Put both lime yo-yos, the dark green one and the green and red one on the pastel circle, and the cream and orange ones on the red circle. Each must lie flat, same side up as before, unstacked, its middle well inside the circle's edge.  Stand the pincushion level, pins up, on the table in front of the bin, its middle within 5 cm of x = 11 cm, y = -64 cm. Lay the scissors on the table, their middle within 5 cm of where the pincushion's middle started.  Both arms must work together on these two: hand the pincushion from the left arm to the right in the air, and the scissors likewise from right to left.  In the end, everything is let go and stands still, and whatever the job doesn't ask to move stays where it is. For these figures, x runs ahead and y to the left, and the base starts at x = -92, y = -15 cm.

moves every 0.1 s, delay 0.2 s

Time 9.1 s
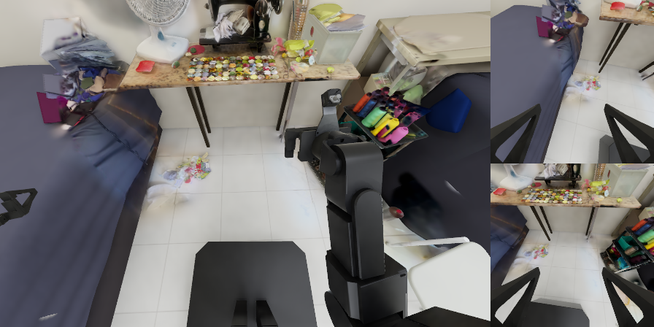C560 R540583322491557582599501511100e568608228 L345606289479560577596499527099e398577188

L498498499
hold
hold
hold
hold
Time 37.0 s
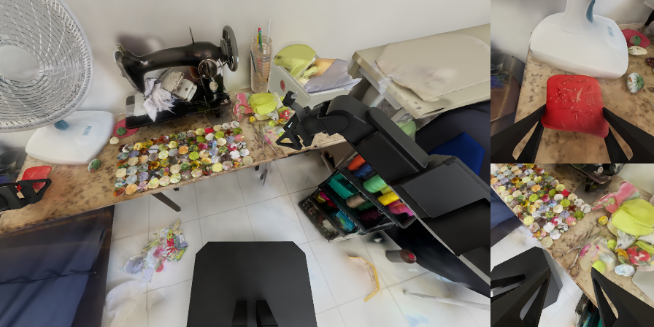C560 R525603333439575525543505590066e609578268 L337616299490563577599498515076e386573201

R479503500501491505508 L530490506501512501490
R478503501500491504505 L533494507501513501490
R477504500500491504509 L537497507500514500490
R476503501501490505508 L538499507500514499490
R478504501500491505505 L536498507500513500490
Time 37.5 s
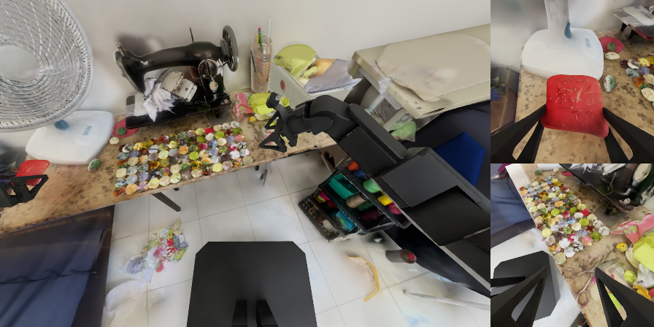C560 R511601331428567515524505597078e603579274 L346609301499561579600500501076e386572198

R477505502500491504509 L536497507500513500490
R477506501501490504508 L539496508500515500490
R478505502501491504505 L536496507500514500490
R477505502500492504509 L534494509501513500490
R476505502500491504508 L537493510501514500490
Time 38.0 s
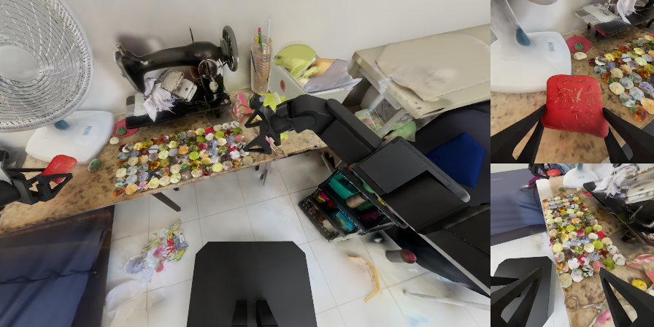C560 R497599329418558500502503600091e594579281 L364609304518561577597500478076e385571199

R477505501500491504505 L536493511501514500490
R489506504500496501500 L536491512502514501490
R501508506 L537491512502515500490
R506508505499502498500 L536492511501514500490
R507507504499502498500 L534492511501513500490
